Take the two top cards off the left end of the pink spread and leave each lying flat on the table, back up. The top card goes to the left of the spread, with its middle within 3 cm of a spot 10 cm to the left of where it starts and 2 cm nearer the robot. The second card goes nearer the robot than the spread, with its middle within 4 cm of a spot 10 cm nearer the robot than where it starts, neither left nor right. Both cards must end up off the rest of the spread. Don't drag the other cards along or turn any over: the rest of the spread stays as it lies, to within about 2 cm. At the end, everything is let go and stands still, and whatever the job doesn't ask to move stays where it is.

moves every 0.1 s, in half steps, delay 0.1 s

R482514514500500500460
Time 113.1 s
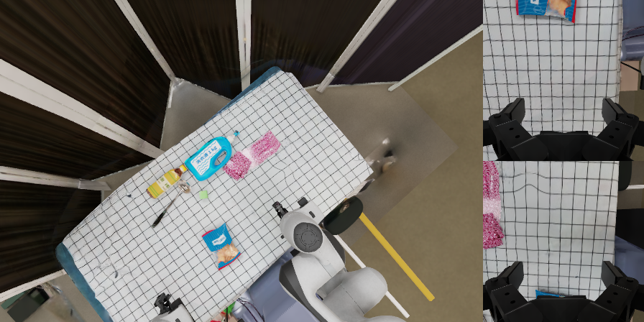C584 R539761225500600504563503422085e614680130 L444763149499600499558500419085e514681053

R465528528500500500460
R447544542498500500460
R433558549498500498460
R425562552495500497460
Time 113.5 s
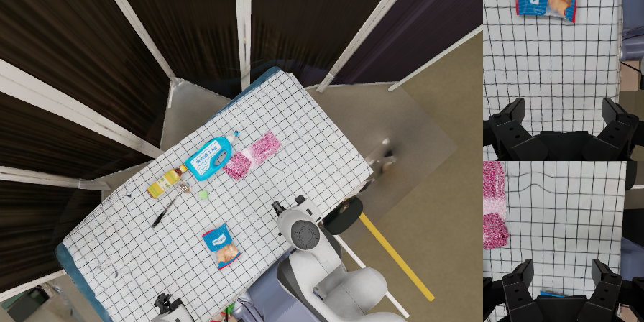C584 R536764228498600506563505422059e611678133 L444763149499600499558500419085e514681053

R419564554493502497460
R417566554493502497460
R419564552494502499463
R419566552496502499472
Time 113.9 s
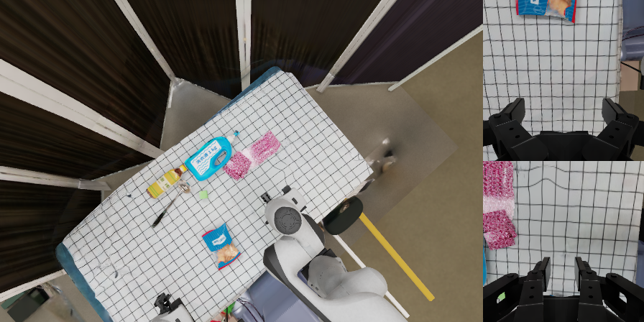C584 R528772235499600505564504423023e602673145 L444763149499600499558500419085e514681053

R419568552496502499481
R420566549496504499490
R420570549
R421572551
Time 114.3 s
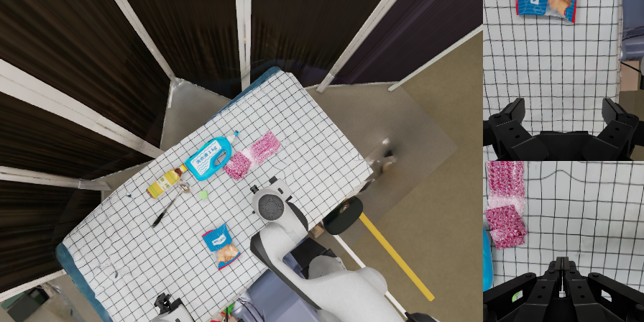C584 R518780242500600504564503423001e592672157 L444763149499600499558500419085e514681053

R425572550
R427576550
R427578550496502499499
R429576550
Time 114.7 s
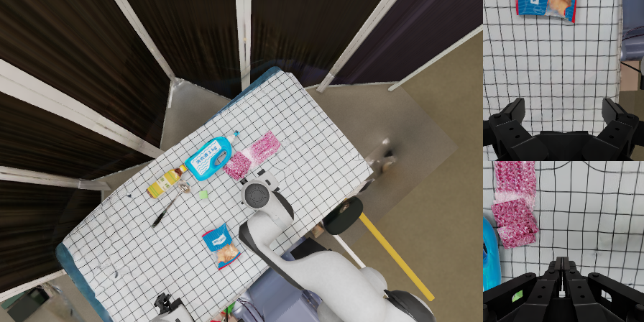C584 R509789248499600503563502422001e582673169 L444763149499600499558500419085e514681053

R429580552
R429582552
R433584549
R434588546
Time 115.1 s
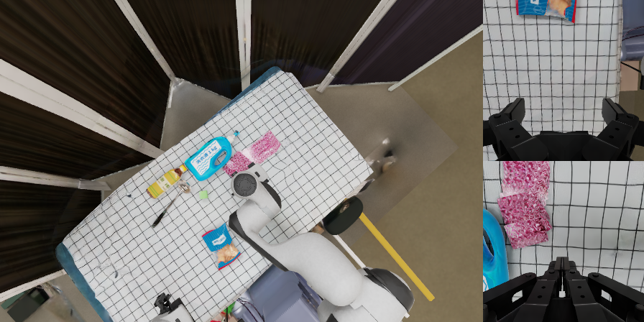C584 R501799255499600501563501422001e573677180 L444763149499600499558500419085e514681053

R436588546
R440584543
R452566535
R459560531
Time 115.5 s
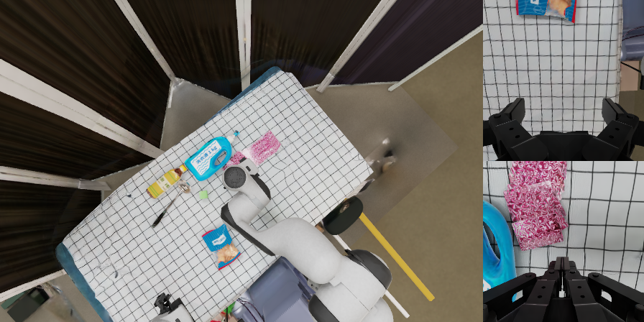C584 R494810260499600500563501422001e565683189 L444763149499600499558500419085e514681053

R467552527
R470548525500502498499
R472544520
R475540517
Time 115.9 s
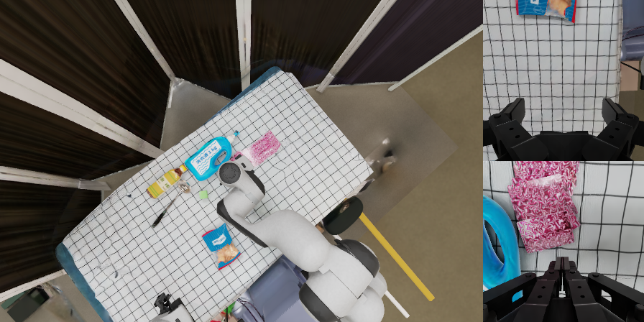C584 R490816263500600500563500422001e560687194 L444763149499600499558500419085e514681053

R477536515
R481532514
R481532514
R481530514
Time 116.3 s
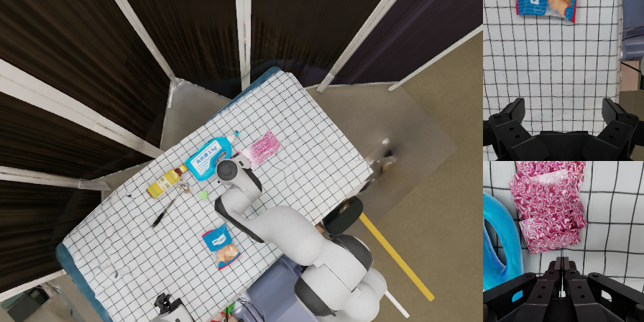C584 R488819264500600499563499422001e558690197 L444763149499600499558500419085e514681053

R482530512
R486526509
R488520509
R489516508
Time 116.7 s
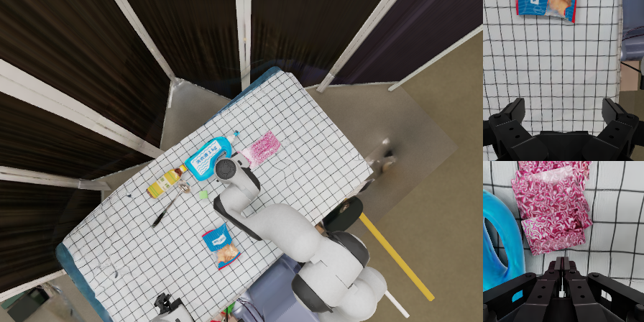C584 R487821265500600499563499422001e557691198 L444763149499600499558500419085e514681053

R491514506
R493514506
R493514506
R493512506
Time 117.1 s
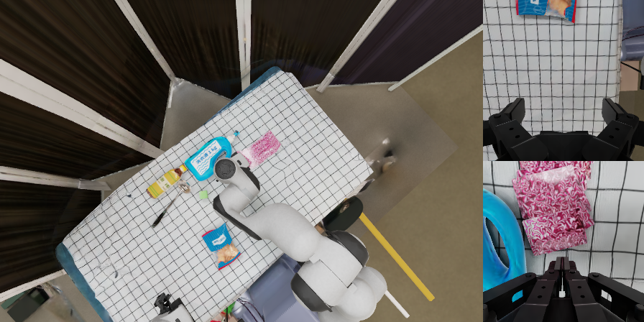C584 R487822265500600499563499422001e556692199 L444763149499600499558500419085e514681053

R495510505
R499506504
hold
hold
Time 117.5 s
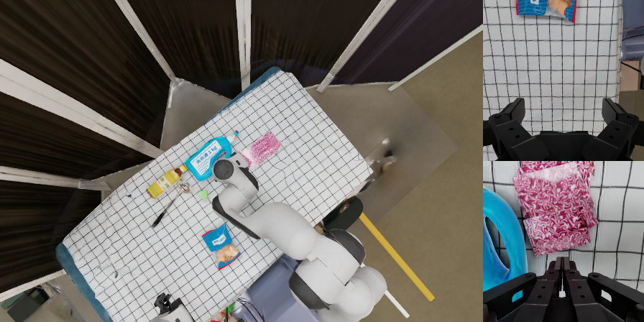C584 R486824266500600500562500422001e555693199 L444763149499600499558500419085e514681053

R502496500
R500496498
R502496498
R502498498
R502498498
R502498498
R502498498
R502498498
R514524507
R524550517
R524554517
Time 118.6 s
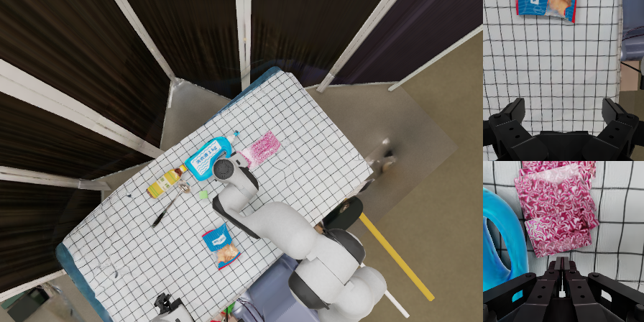C584 R486824266500600500562500422001e555693200 L444763149499600499558500419085e514681053

R522564516
R517564513
R510556508
R506548507
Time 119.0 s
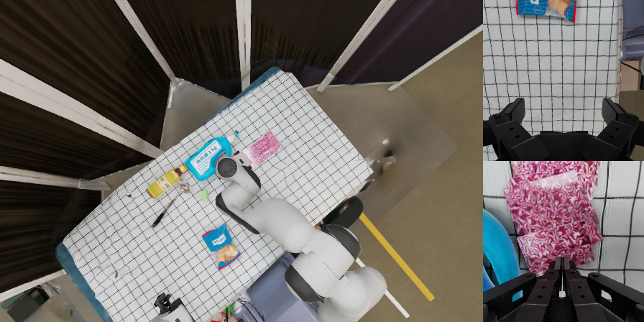C584 R489832268501600500561499421001e553696202 L444763149499600499558500419085e514681053

R500532492
R495520478
R485518450
R475520421
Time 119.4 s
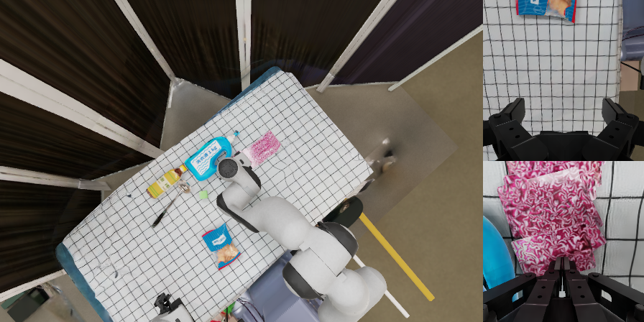C584 R489835268501600501561500421001e552698203 L444763149499600499558500419085e514681053

R477520421
R471520412
R469520412
R473518422
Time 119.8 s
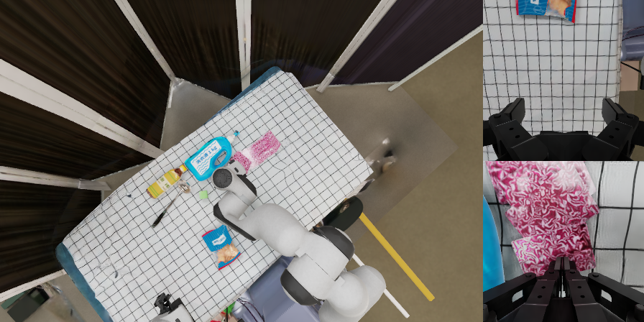C584 R483835259500600501563501422001e550697200 L444763149499600499558500419085e514681053

R474518426
R475516430
R484516444
R493514457
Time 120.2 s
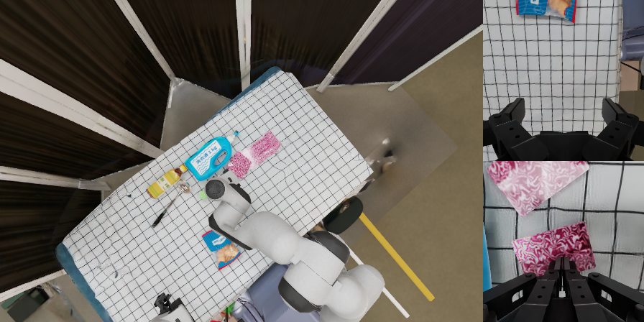C584 R477835250500600501563501422001e547696197 L444763149499600499558500419085e514681053

R504496473
R510478481
R523454501
R530428518
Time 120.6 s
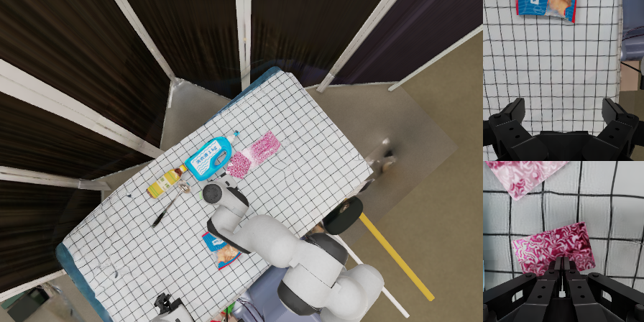C584 R475835247500600501563501422001e547696196 L444763149499600499558500419085e514681053

R545426542
R555434556
R557450556
R547470541496496499499
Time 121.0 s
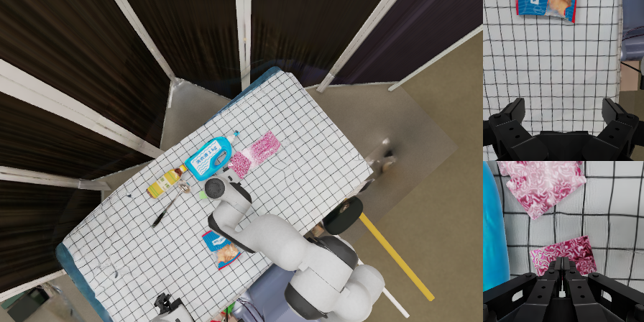C584 R479826254500600502561502421001e551692195 L444763149499600499558500419085e514681053

R537486531494496499499
R527496523494496499499
R522498518494496499499
R518498519494496499499
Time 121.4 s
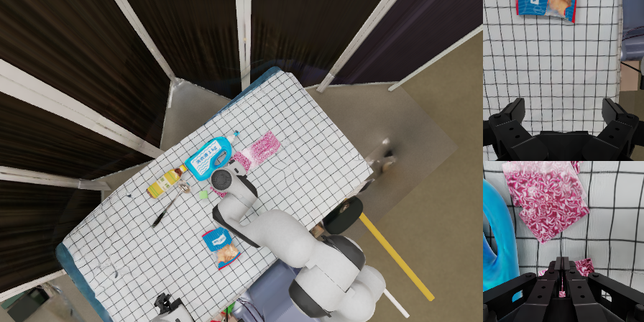C584 R485823260500600503561502421001e554691196 L444763149499600499558500419085e514681053

R516498517494496501499
R513500516494496501499
R512502516494498501499
R512502516494498501499
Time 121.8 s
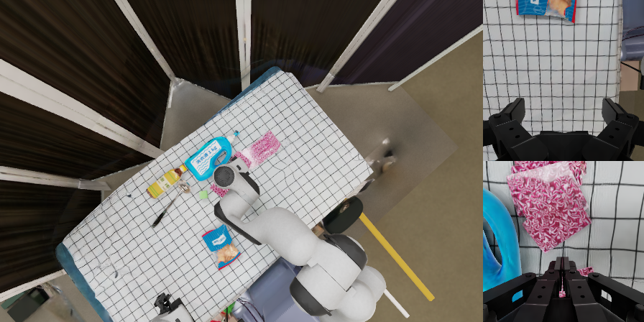C584 R487823263501600503562502421001e555691197 L444763149499600499558500419085e514681053

R509504514494498501499
R506504511494496501499
R503504505494496499499
R500506502494496499499
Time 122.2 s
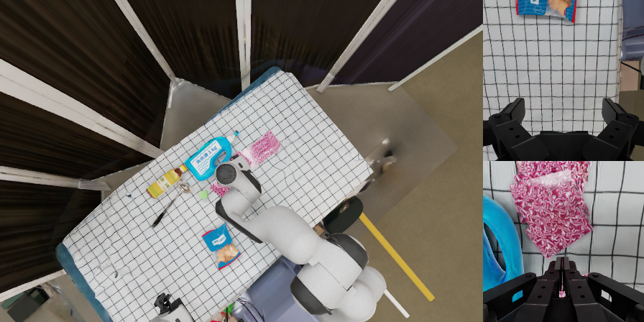C584 R488823265501600503562502421001e556691197 L444763149499600499558500419085e514681053

R500506500492498500499
R500506500494498501499
R500506500494498501499
R498506500494498501499
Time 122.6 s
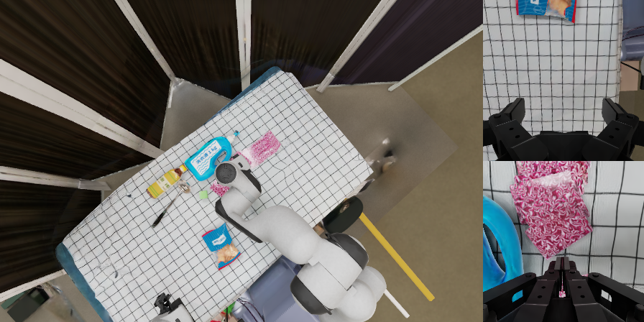C584 R488823265501600503562501422001e556691197 L444763149499600499558500419085e514681053

R498504500
R496502499
hold
hold
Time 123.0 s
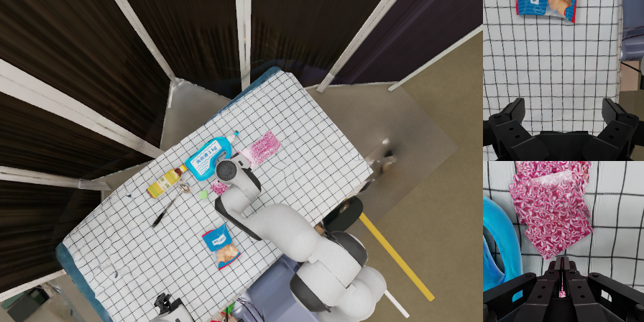C584 R488823265501600500563500422001e556692198 L444763149499600499558500419085e514681053

hold
hold
hold
hold
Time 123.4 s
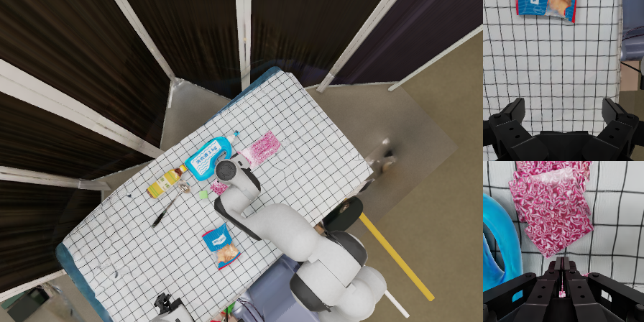C584 R488823265500600500563500422001e556692199 L444763149499600499558500419085e514681053

hold
R511524512
R520550526
R522558528
R517564531
R510562529
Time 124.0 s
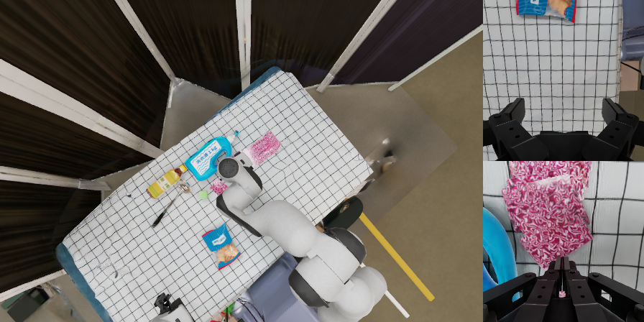C584 R491828267501600499562498422001e555694201 L444763149499600499558500419085e514681053

R501554522
R495546517
R495530495505502503499
R499518476504506501499
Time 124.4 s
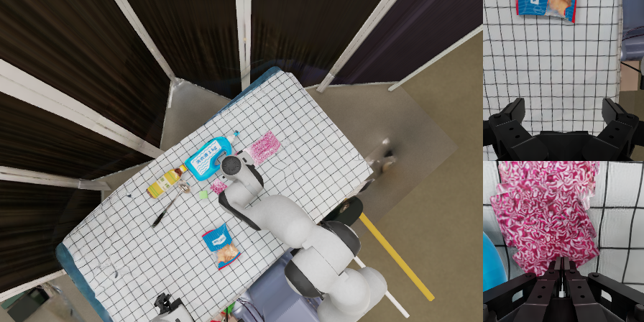C584 R492835269501600498562498422001e554698204 L444763149499600499558500419085e514681053

R502520453504508501499
R504520430504512501499
R519520416502512500499
R535518411502514500499
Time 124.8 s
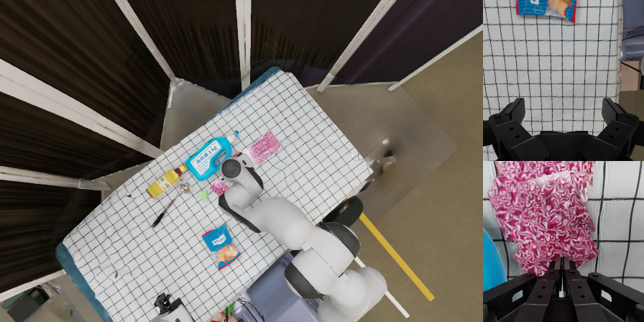C584 R491835266500600499560500420001e553697203 L444763149499600499558500419085e514681053

R562516416502512498499
R586514421502508498499
R602514423502506498499
R609510426502506498499
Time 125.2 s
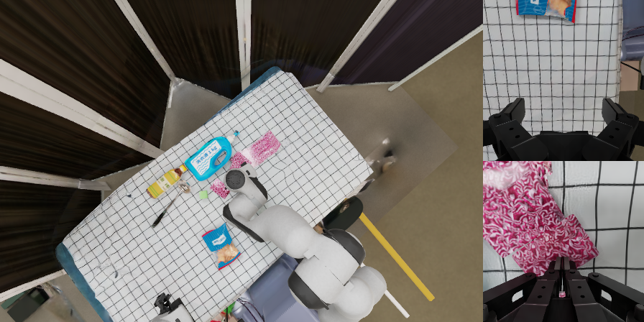C584 R496835256500600499557500418001e555692199 L444763149499600499558500419085e514681053

R604510431
R597510435
R575510448
R557510459
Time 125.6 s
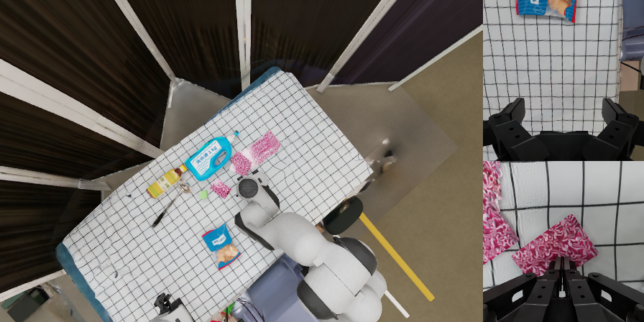C584 R507835249500600499556499417001e560688195 L444763149499600499558500419085e514681053

R541510471
R530510479
R525494483
R521478485
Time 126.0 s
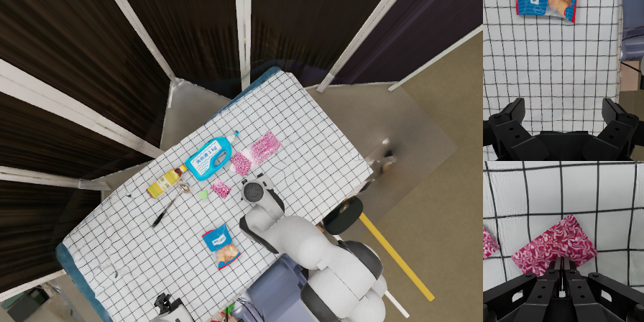C584 R511835246501600499555499417001e562686193 L444763149499600499558500419085e514681053

R518440486502498502540
R514402487502498502540
R510364481502500502540
R509340474502500502540
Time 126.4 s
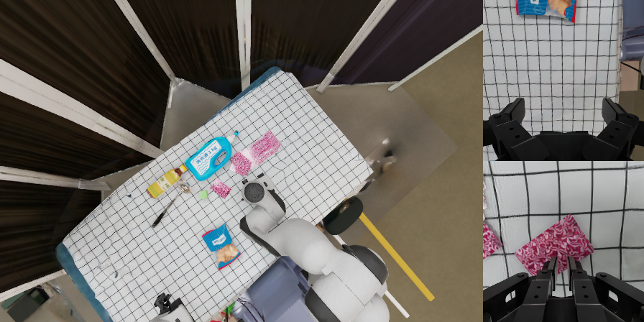C584 R512830246501600499555499417017e565683189 L444763149499600499558500419085e514681053

R509346463502500502540
R509362457502500502540
R512410461502500502540
R513454467502500502538
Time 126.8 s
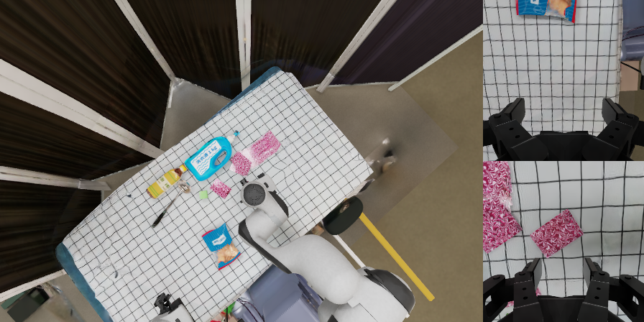C584 R511808245501600500556499417051e575676178 L444763149499600499558500419085e514681053

R515488474500500500530
R514504479500502500522
R510506481500502500513
R507504486500502500505
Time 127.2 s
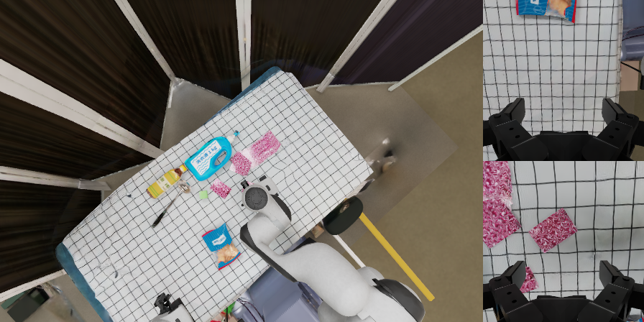C584 R512804243500600500556500417083e578674173 L444763149499600499558500419085e514681053

R504500489
R501496494
R500494498
R500494500
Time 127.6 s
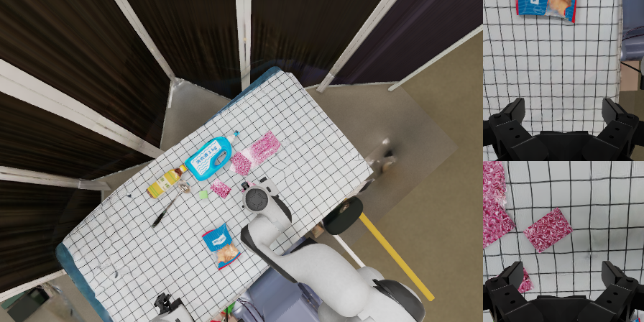C584 R512805241501600499556499417085e578674173 L444763149499600499558500419085e514681053

hold
hold
hold
hold
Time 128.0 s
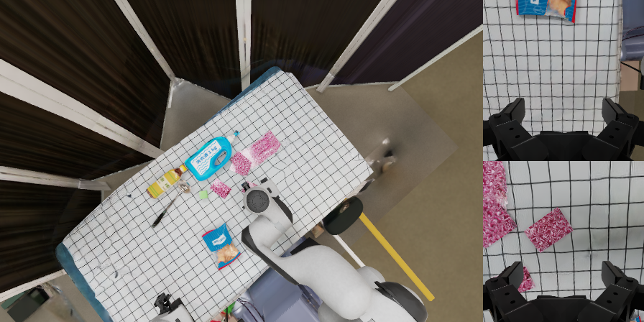C584 R513804241500600500555500417085e579674172 L444763149499600499558500419085e514681053

hold
hold
hold
hold
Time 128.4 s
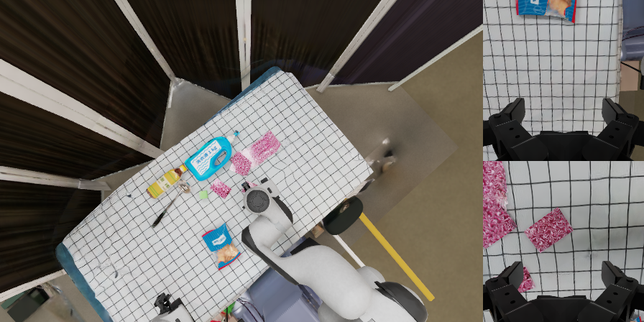C584 R513804241500600500555500417085e579674172 L444763149499600499558500419085e514681053

hold
hold
hold
hold
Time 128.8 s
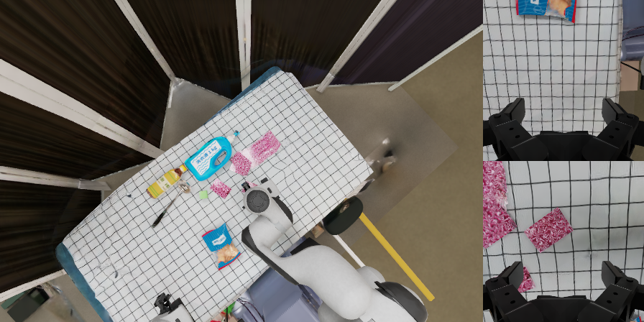C584 R513804241500600500555500417085e579674172 L444763149499600499558500419085e514681053

hold
hold
hold
hold
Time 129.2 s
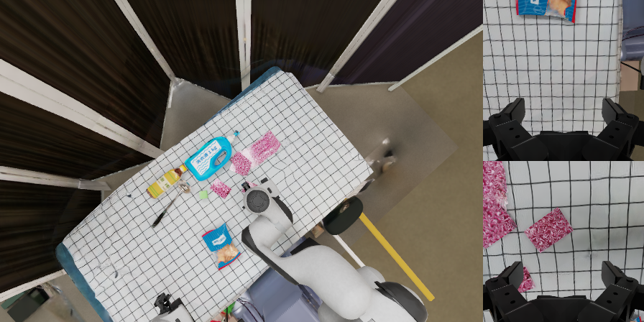C584 R513804241500600500555500417085e579674172 L444763149499600499558500419085e514681053

done
